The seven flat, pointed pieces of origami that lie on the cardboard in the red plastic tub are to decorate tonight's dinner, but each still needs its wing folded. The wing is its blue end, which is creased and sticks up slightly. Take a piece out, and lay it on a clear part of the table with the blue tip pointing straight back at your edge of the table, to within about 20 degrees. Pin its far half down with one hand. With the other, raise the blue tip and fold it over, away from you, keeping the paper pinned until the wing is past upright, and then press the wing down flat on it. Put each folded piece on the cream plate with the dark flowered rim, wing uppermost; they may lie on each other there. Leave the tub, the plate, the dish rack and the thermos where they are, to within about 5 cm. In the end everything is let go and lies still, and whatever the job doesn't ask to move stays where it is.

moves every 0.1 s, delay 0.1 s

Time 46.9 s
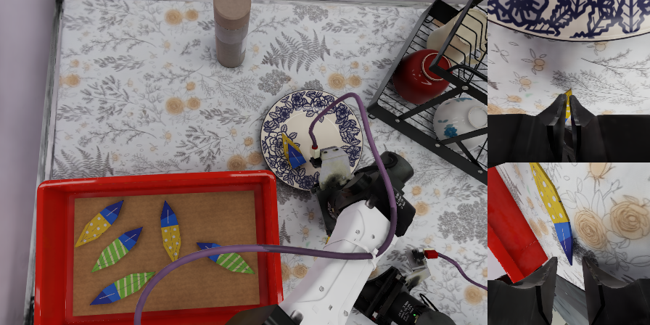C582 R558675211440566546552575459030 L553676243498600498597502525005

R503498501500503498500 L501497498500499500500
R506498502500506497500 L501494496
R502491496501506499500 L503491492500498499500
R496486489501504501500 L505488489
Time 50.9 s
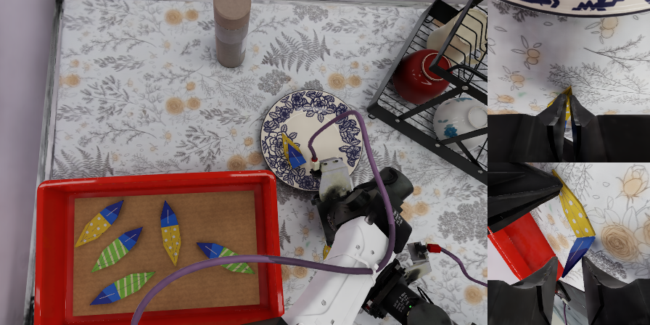C582 R555669221447566553547575454029 L554679238500600500596500526005

R496500530503504503491 L499524498498501503500
R496510519502502502492 L499524498498501503500
R494510512502500502500 L498524498498501503500
R494506507503499503500 L498524498498501503500
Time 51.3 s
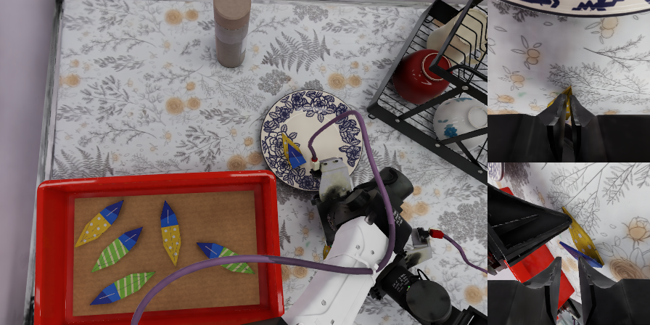C582 R556673228451567556545574450019 L554679238500600500596500526005

R496505504503499503500 L498524498498501503500
R499508500501498502500 L495522494496501505500
R501511499500499501500 L491519492495501506500
R505516496497499497500 L487505488493501508500
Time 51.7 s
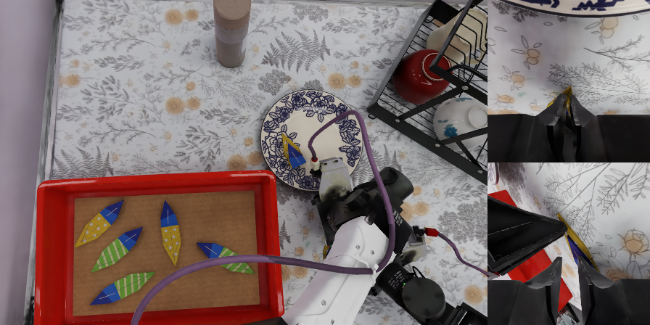C582 R556675228449565557543576452019 L554679238500600500596500526005

R509522492495499493500 L483490485492501509500
R508508494495499493500 L479463487493503508519
R506495496496499494500 L477438489495505506519
R504485498497499496500 L471422498501511500540
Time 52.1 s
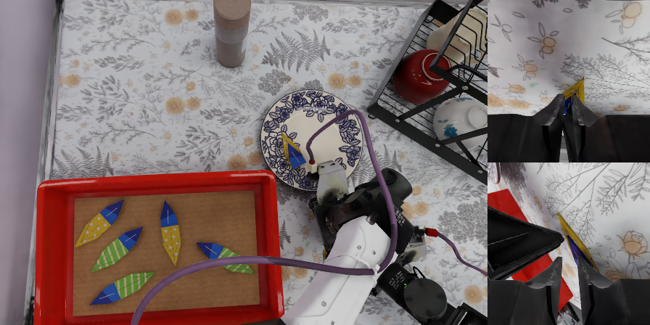C582 R556675228449565557543576451019 L551674235494600494596507525023

R502476499499499498500 L462416501505517496530
R499479500500498498500 L445435499505531497529
R498485500500497498500 L436458498505544500510
R504498495497494491500 L434483492504562502506
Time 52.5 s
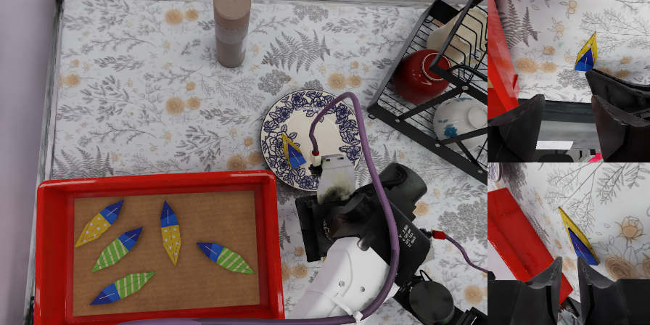C582 R558672227451568555545573450019 L541650236503600503600497506058

R510507490494491484500 L433499486504576504500
R511501492494487476526 L436502487505586501500
R511494495494483470526 L440500490507591497500
R510487500496479463540 L447500495509594492500
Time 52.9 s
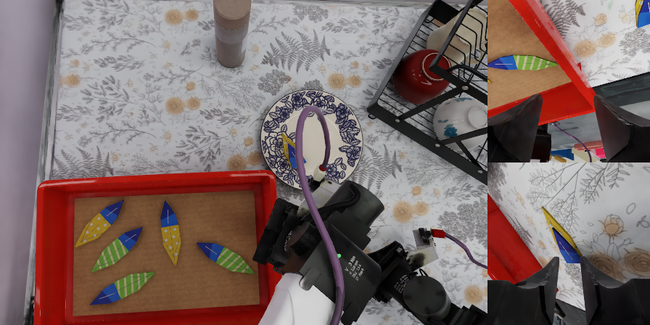C582 R559673225460578548561562451043 L521649229502600502582500443059

R513489501497476456527 L451503497510597490500
R514493500501475451523 L462514499509597490500
R513494496504473449507 L472524501509598489500
R507496492507474454500 L482537500505589491500
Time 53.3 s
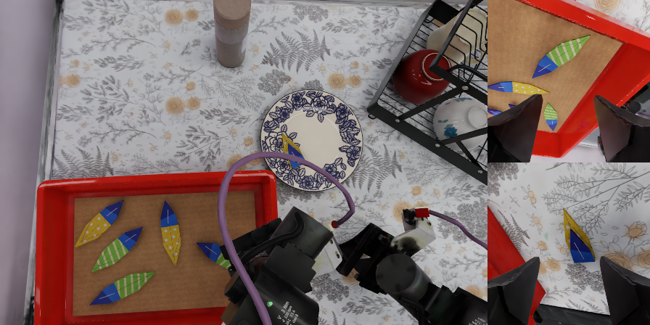C582 R556668228481588543588534468073 L507650225511599502525499403059

R502497493510476459500 L489547499502580492500
R503504494509481469500 L496544499500562493500
R503511495508485477500 L501535500499543494500
R508514498505491484500 L508516506501526494500
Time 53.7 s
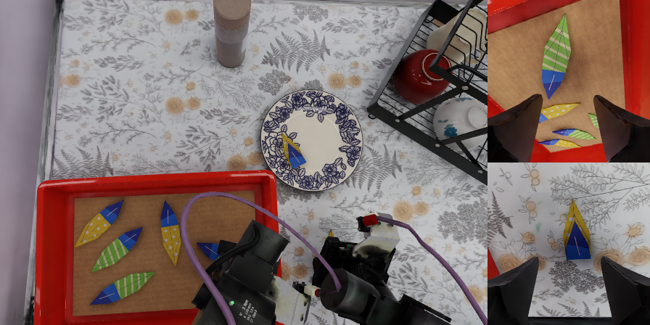C582 R553671225499588547599506490073 L502663221513599491466496406059

R508515501504495490500 L508508507501515495500
R507513502503498493500 L506505505499508496500
R506513502502498496500 L504505502498505498500
R506513500501499496500 L503505501497503498500
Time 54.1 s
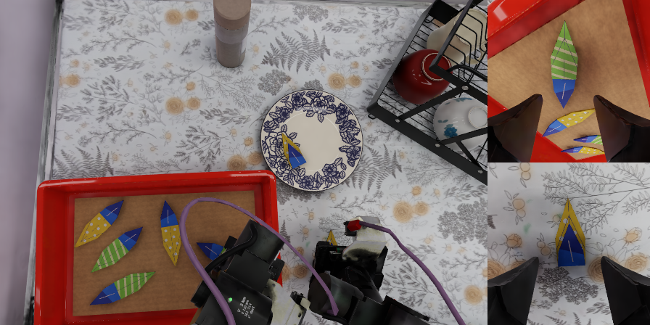C582 R554676225503587549600500493073 L503664223516599493456501410059

R505512499501499497500 L502505500497503499500
R506511499501499497500 L502504500497502499500
R508512498501499496500 L502502500
R511513496500499495488 L501500500
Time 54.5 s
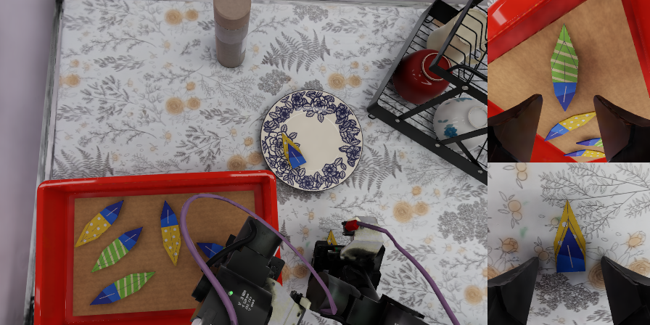C582 R554677225503586550600500494073 L504665223516598490454499411059

R512514494498499495488
R512511494497499495476
R511508493496499495484
R510508492496499496475
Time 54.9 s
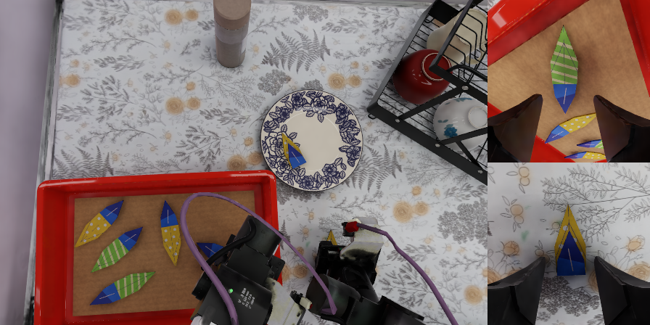C582 R554677226503585553600500494047 L504665223517598490454499411059

R509507492495499496485
R510509492495500496476
R510510491495499496484
R510510491495500496485
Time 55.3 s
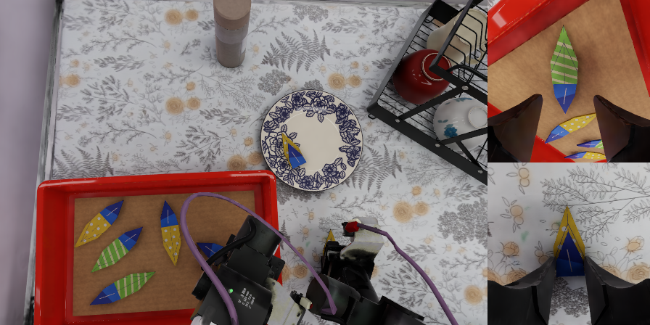C582 R554677226503585553600500494034 L504665223517598490454499411059

R510510491495500496485
R510510491495499496485
R510510491495499496490
R510510491495500496490
R510510491495500496490
R510510491495500496490
R510510491495499496490
R510510491495499496490
R510510491495500496490
R516501488493498492490 L502503503502500499500
R523492484491497488490 L505506507503500499500
R513469493492492491490 L506513507503500499500
R502446502493488495490 L507521506
R488438527496483500490 L504526502
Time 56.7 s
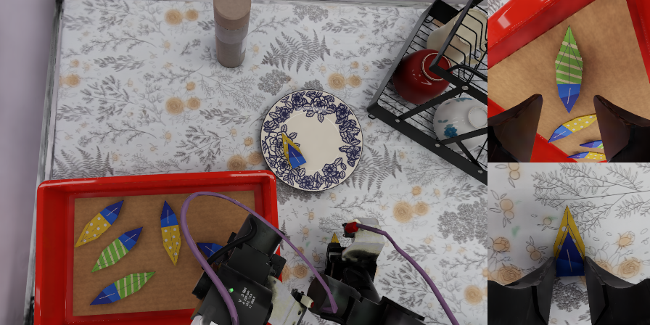C582 R556674225507587549600492499034 L505666225518598492454502411059

R480438548499479505490 L501530498499500501500
R485458566498476503490 L501526497
R489478574497473499490 L501523498
R486494580496471498490 L501520497
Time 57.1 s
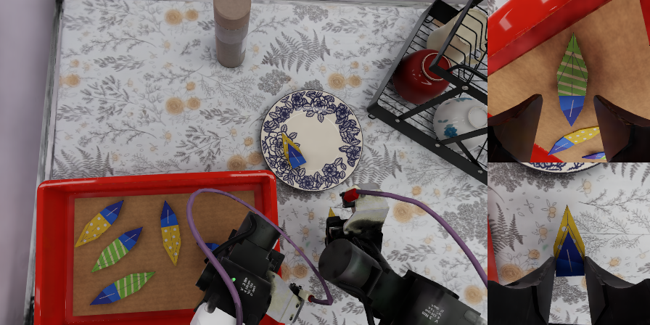C582 R552659244494587550599499513034 L505672225517598491454500411059

R483501582496471498490 L500519495499500501500
R478499582499473501490 L499518493
R475495582503476504490 L498518492498500502500
R479504563503481504490 L497516490497500502500
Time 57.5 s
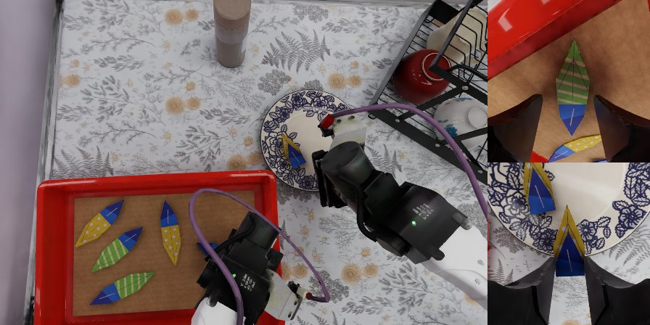C582 R547662273486587547595498532034 L505675225517598491454500411059

R485515545502485503490 L497514490497500502500
R492525520499489501490 L498510491497500502490
R494527507499492501490 L498508492498500501490
R494517502500494502490 L498507492498500501482
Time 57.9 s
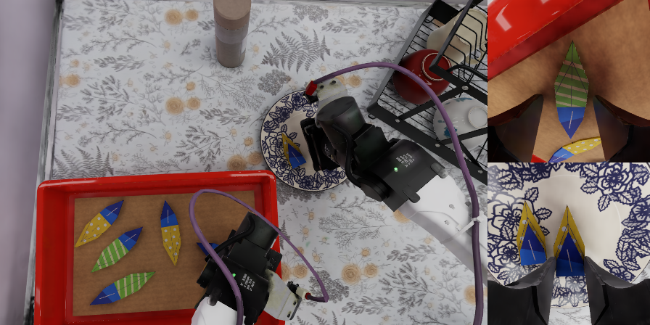C582 R546671283483588545591497541034 L505676225517598491454500411051

R496511500500496503490 L498507493498501501488
R496504501500497503514 L498508492498501501482
R495500502500497503510 L498509492498501501489
R495497502500497503508 L498509492498501501492
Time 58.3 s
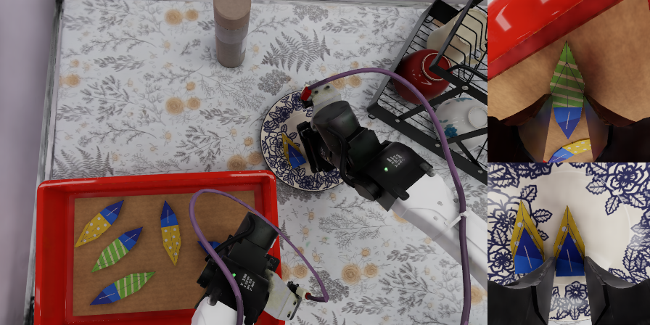C582 R546674282482588545591497542044 L505676225517598491454500411034

R496498501500498502500 L498509492498501501495
R497498501499498502500 L498509492498501501495
R497498501 L498509492498500501495
R497498501 L498509492498500501505
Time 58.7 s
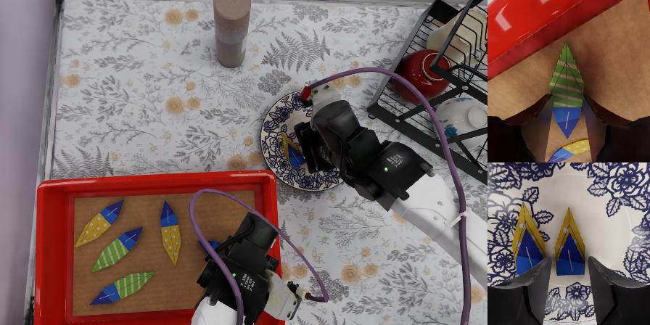C582 R546674282481588544590498543043 L505676225517598491454500411034

R497498501 L498509492
R498497502 L498509492
R498497502 L498509492
R499496502 L498509492
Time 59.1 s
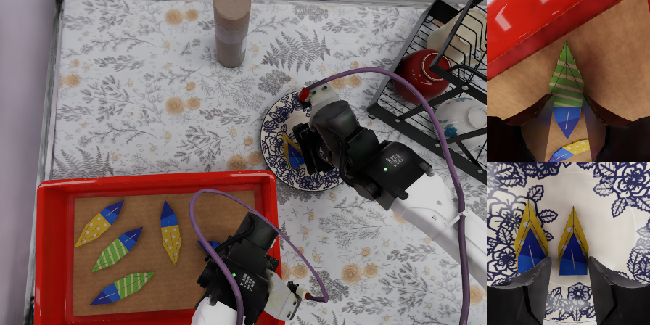C582 R545674282479588543590500544043 L505676225517598491454500411034

R500497501 L498509492
R501498500 L498509492
L498509492
L498509492
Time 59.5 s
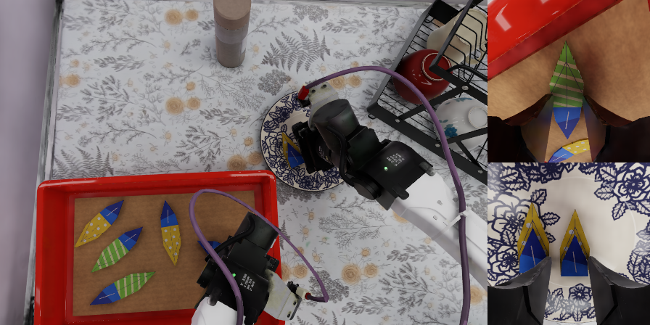C582 R545674282479588543590500544043 L505676225517598491454500411034

L498509492
R506492494498500497500 L493500484494500504500
R510485489495500495500 L488491475490500506500
R505465495498500498500 L489468476490495506500
R498448503502500501500 L491446478491490506500
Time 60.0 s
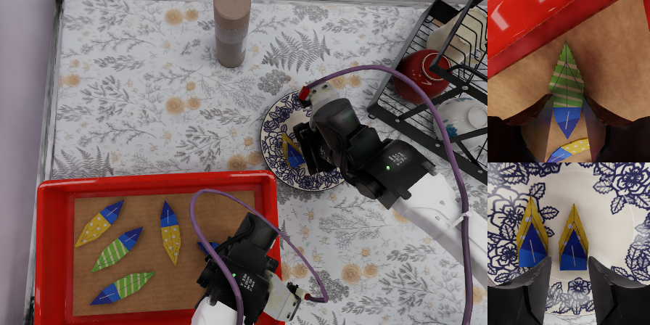C582 R545670281480589541590499544043 L503674221514598486454494411034

R499454500503502504500 L508425496499475503500
R502466493501503505500 L520416507504463501500
R519487468492508506500 L535430508504447501500
R531490450487513509500 L544447509502434501500
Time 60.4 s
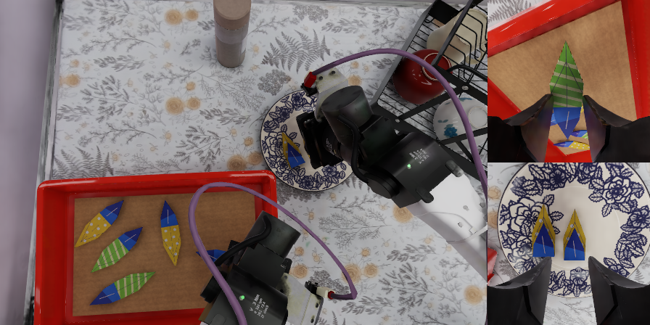C582 R545662281478588543590501544043 L510649226520598497478501402034

R543485436483521516500 L551474506498423502500
R546477435483528523500 L555490507497416502500
R548477436484533529493 L561500510499410500500
R549481437484536532493 L569502516502406498500
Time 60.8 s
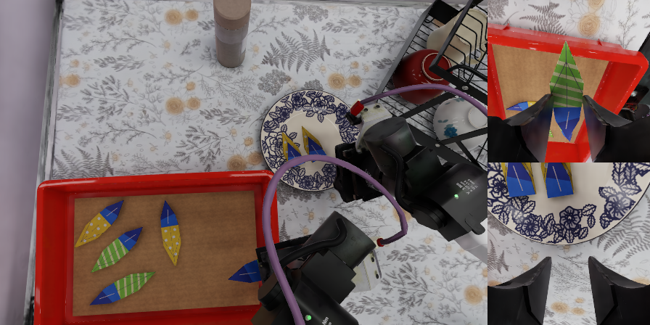C582 R563660260476593529596518520042 L525644227515599504539498408034

R547491438486538533492 L578512521505406496500
R544498440489539534500 L585523525507405494500
R530506443493538532500 L581542524507415494500
R518510448496537529500 L576557522507425495500
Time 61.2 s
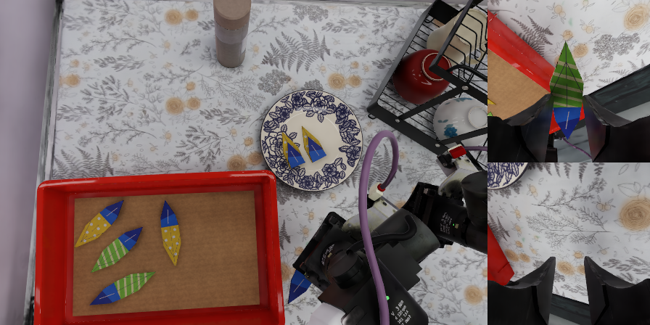C582 R583661239464588529588543478034 L543649229506599512589500455034

R499513453499533526500 L557565518507442496500
R488516455500531524500 L538563516507459497500
R476511458503525523495 L519549514508475497500
R471506462506521523495 L507540510507485499500
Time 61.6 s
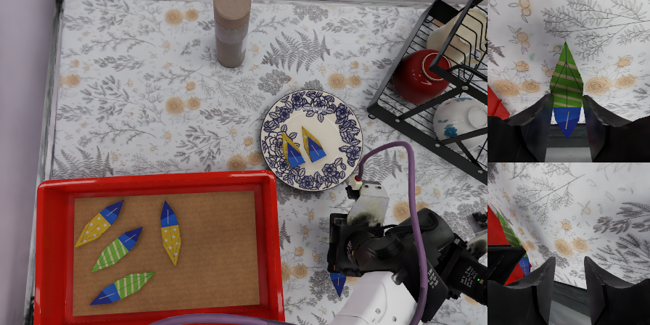C582 R581667218453579540567561457031 L555671230498599514600502500034

R463497474507514522500 L502531509506492500500
R459493482507510521500 L501524507506495501500
R457495495505507516500 L501516508506497501514
R459500502504506512500 L501510507506498501506
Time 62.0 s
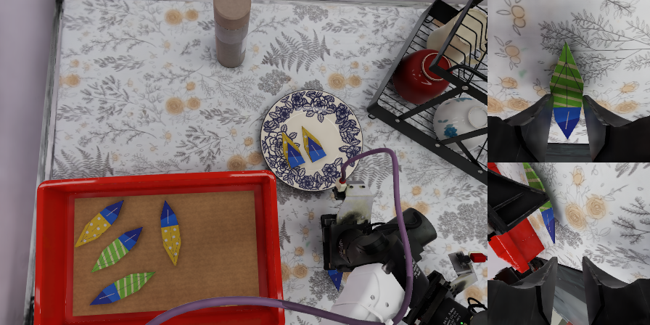C582 R569665209442569544556573460030 L555677230498599514600501504036

R464504508503505508500 L499508505505499502515
R466503509504504507500 L496507503504499503507
R471498510505503509500 L493502499502499504507
R475494510506503509500 L492496496500499505500
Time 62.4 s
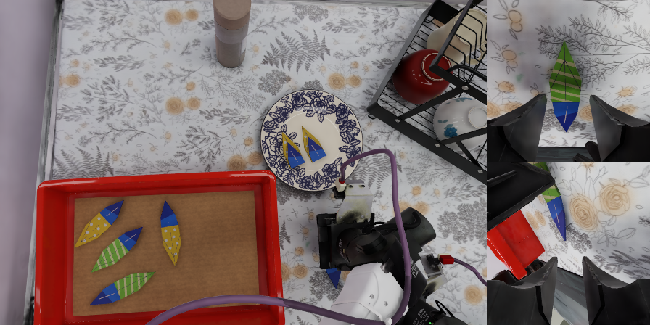C582 R561672208443570543557571458030 L556677231499599515600501504050

R483497509505503508500 L494487498496496503500
R490502506504503506500 L498478501493493501500
R495504504503502504500 L501482521491487497461
R499506502502502503500 L499493538488481496461
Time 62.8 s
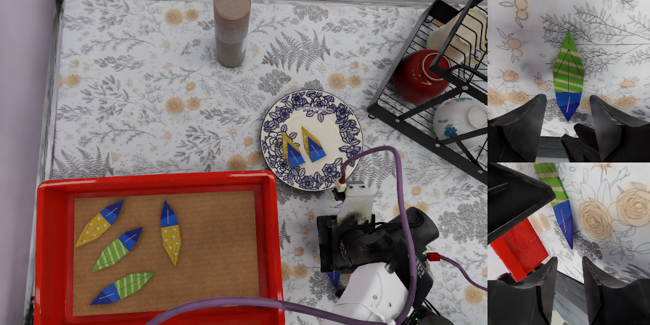C582 R557673210442568545554574459030 L556672231499600510600500507040

R502505500501502502500 L492509538489481499468
R503505499 L489518529490485501494
R504505498 L493514509494492502500
R504505498 L501505500497497501500
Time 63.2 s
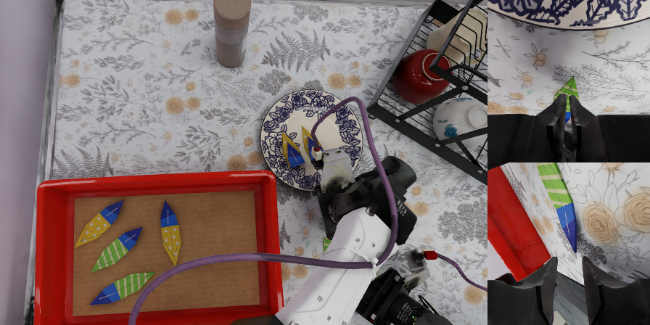C582 R556673211441567545553575460030 L552677242498600499597502525004

R505506498 L504499500
R505506498 L503498501
R504505498 L502500501
R502502499 L502500501
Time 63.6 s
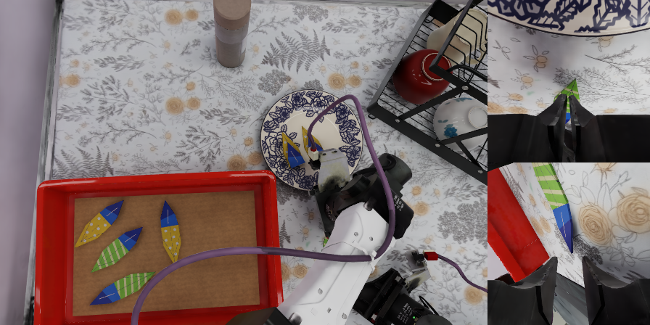C582 R558675210441567546553574459030 L553676242499600497597502525004

hold
hold
hold
hold
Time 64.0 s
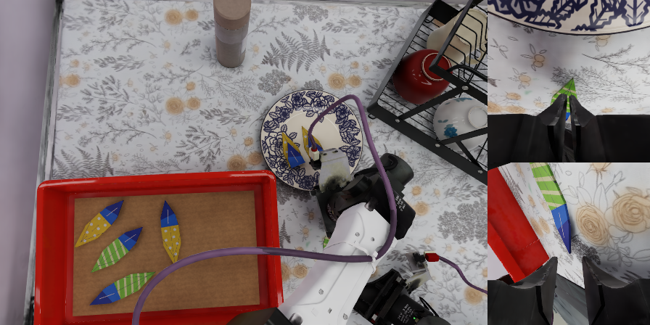C582 R558674210441566547552575459030 L553676242499600498596502526004

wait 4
R499500500501499501500 L501504502
R497500501 L502507503502501499500
R497502502 L502511503
R496504503 L502514502
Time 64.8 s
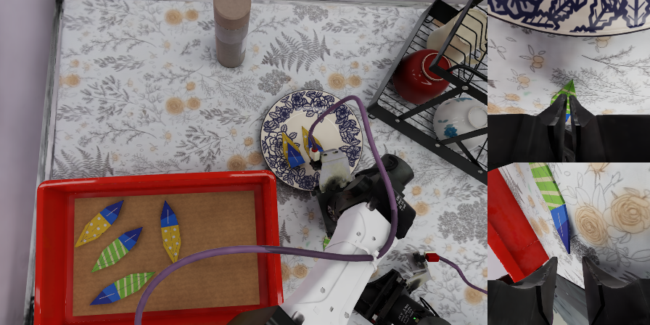C582 R557675211441566547551575459030 L554677242499600498597502526004

R496504502501498501500 L500517501
R496504501501497501500 L499521499
R497506504500497499500 L498522498500500501500
R496507508499497498500 L498522498499500502500
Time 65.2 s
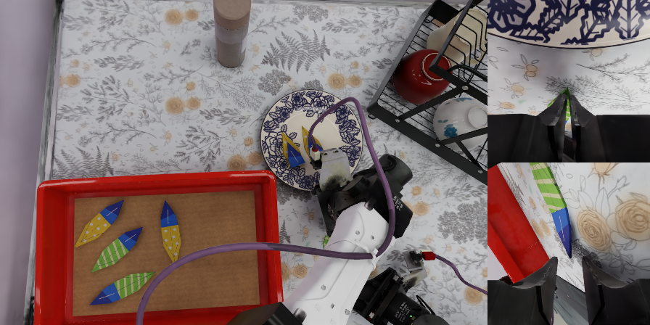C582 R556675211439564547550577460029 L554679243500600499597500526004

R499509510497497495500 L497523497
R502511511496498492500 L496523497
R503502510496498492500 L497523497
R504494508497498492500 L496523497
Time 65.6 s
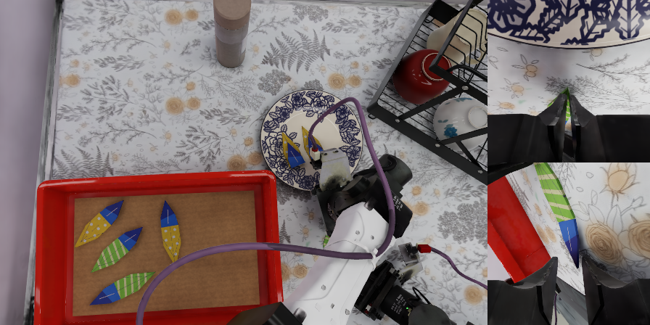C582 R555675215440565547551576459029 L554679243500600499597500526004

R501481514499499495500 L497523497
R496469520501500499500 L497523497
R492464532503502503500 L497523496
R490465541505504506500 L496523497
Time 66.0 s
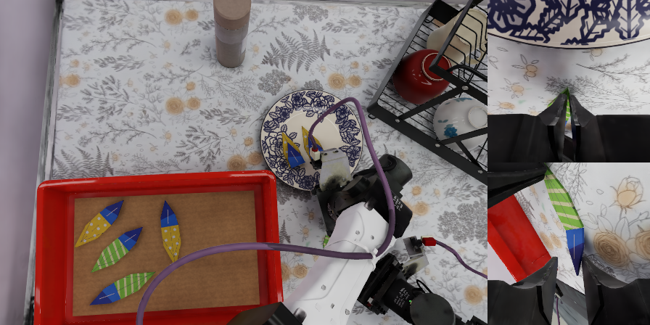C582 R555671220443567547552574457029 L554679243500600499597500526004

R494481540504505505491 L496523497
R496497535503505503491 L497523497
R497510524501503501492 L496523497
R496512518502502501500 L496523497
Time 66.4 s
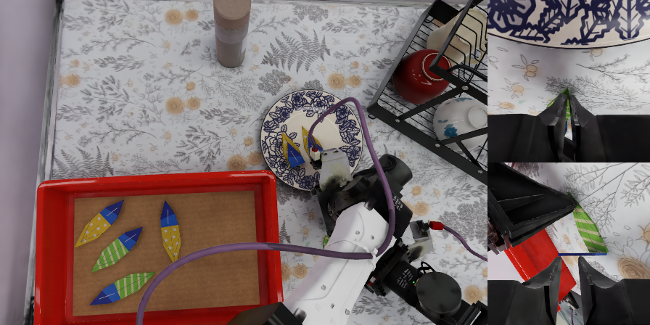C582 R556671229446567552547575453020 L554679243500600499597500526004

R495507513503501502500 L496523497
R496505509503500503500 L497523497
R498506506503500502500 L495523495498500503500
R501509504 L493522493497500504500
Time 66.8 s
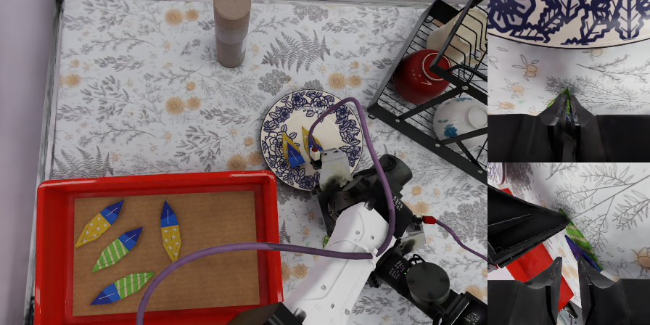C582 R555674231446565553546576454019 L554679243500600499597500526004

R505515500499500498500 L489514490496501505500
R509521497496500496500 L485506487494501507500
R513520492494500492500 L480484486495502508507
R516518488491499489500 L475462486495504508507
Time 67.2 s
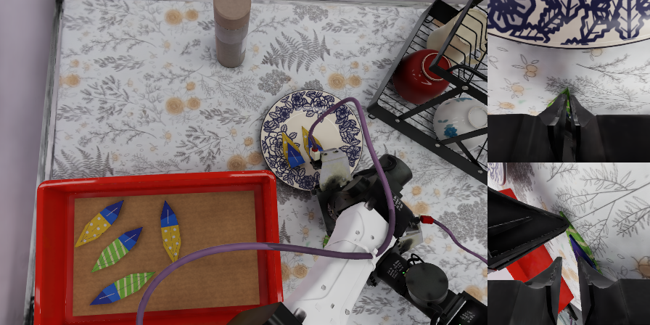C582 R555675232444563554545578455019 L554679242499600498597502526005

R519507486491497485500 L461436491499506506535
R521496486491494482500 L453413499504508501530
R523496487491490473519 L434408503509509498540
R522494491492486468519 L418412507512508496520
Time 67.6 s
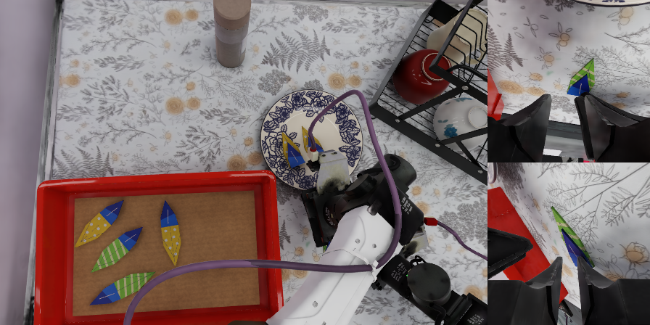C582 R558674229451572549554569453024 L544661241495600498597505522045

R517492498495482461540 L405440504511509498514
R519493499498479456530 L398469497508510502500
R518496500501477451528 L400494497507512504500
R518500496503475449510 L404505501509513503500
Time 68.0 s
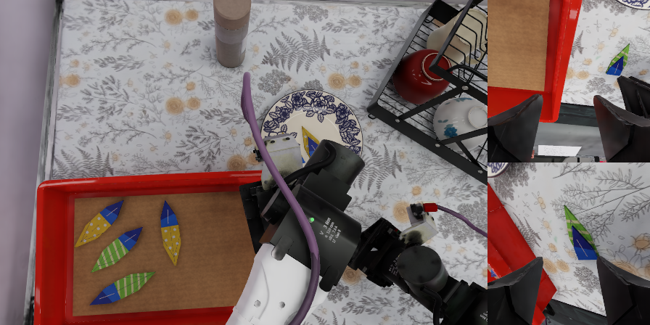C582 R557668232468585543580548464067 L515644242498600508598500521059

R513500494507475451506 L406517506512512502500
R509498495511476456500 L407525510515510502500
R506502495511480464500 L419538506513507502500
R504506496511483472500 L431547503510506502500
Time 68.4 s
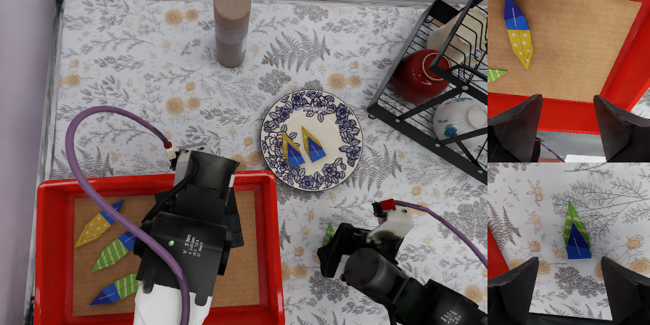C582 R554668229491589545598516490073 L484651241496599514598501522059

R508513499507489480500 L455544501507506501500
R510518501505493485500 L472537502505506500500
R510517504503497490500 L488521506506507499500
R509517504502499493500 L496512508506506499500
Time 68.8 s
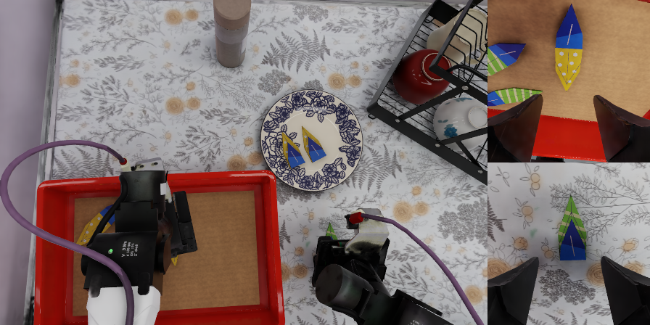C582 R554673228499587549600502499073 L472663238493599513598504521059

R508516502501499494500 L500507507505505499500
R507514502501499495500 L500505504504503498500
R507513501501499496500 L500505502503503498500
R509513500501499496500 L501505501502503498500
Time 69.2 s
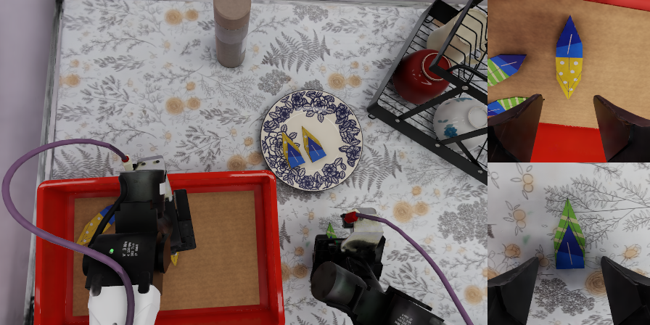C582 R555677228500587549600501499073 L472664240494599516598503519059

R511513498500499495488 L501505500502503498500
R513515496499499494488 L500504500502502498500
R512512496498500495476
R511509494497500495484 L500498502
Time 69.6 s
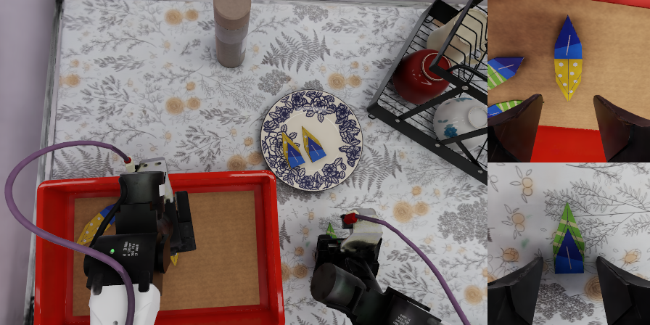C582 R555677229500585552600500500058 L472666239495599516598502518059

R510509494496500495475 L501497502
R510508493496500496485 L501498501
R510509493496500496476
R510511493495500495484
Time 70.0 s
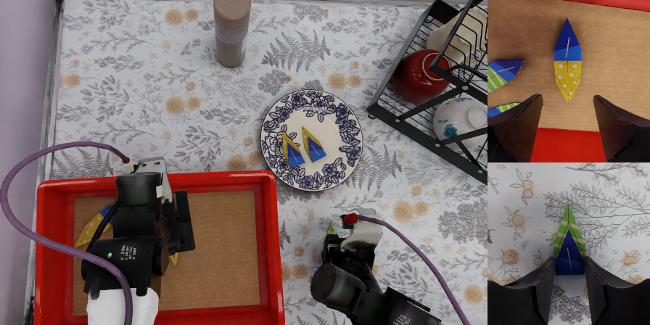C582 R555677229500585553600500500034 L472665240496598518599501517059

R510511493495500495485
R510511493495500495485
R510511493495500495485
R510511493495500495490
R510510493495500496490
R510510493495500496490
R510510493495500496490
R510510493495500496490
R516502489493498492490 L499503503501500501500
R523493485491497488490 L498505508503500501500
R514470494493493491490 L498513508
R504446504494488495490 L497520507
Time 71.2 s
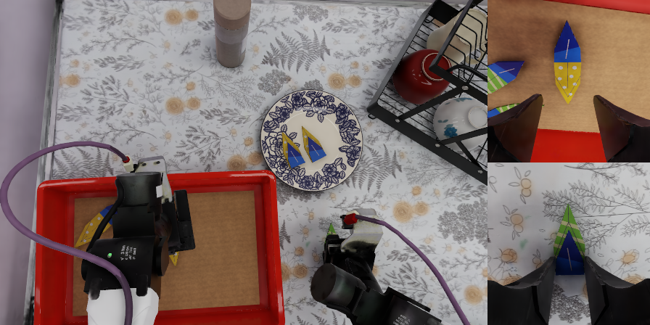C582 R557677228503587550600495501034 L472665241496598520599501517059

R493438530498484501490 L498525503499500501500
R485435554501481506490 L498525502
R491452573502478505490 L499521503
R495469582501475503490 L498518502
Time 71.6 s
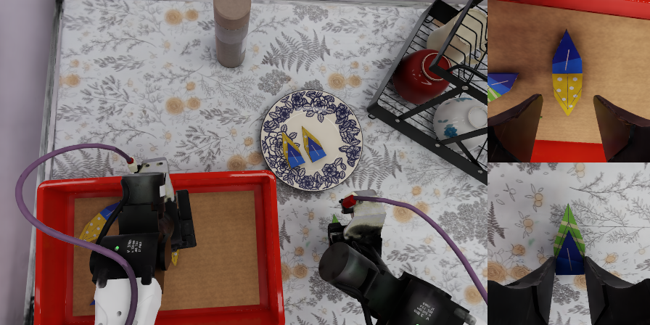C582 R555663240496588547599498514034 L472672240496598518599501517059

R496487587499474500490 L498515502
R494495589499473500490 L498514501500500501500
R489492592502475503490 L498514499499500501500
R487487591505477505490 L498514498498500501500
